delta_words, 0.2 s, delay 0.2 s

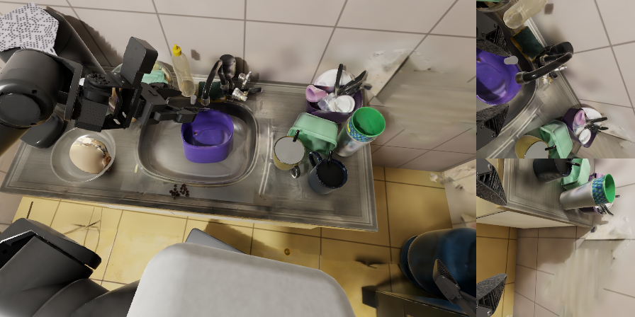R 521 643 -13, 6 59 81, 100 -2 -6, 92. L -129 553 369, 52 70 50, 70 0 -72, 67. Camera 823, 0 93 36, 100 0 0

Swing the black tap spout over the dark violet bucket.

done
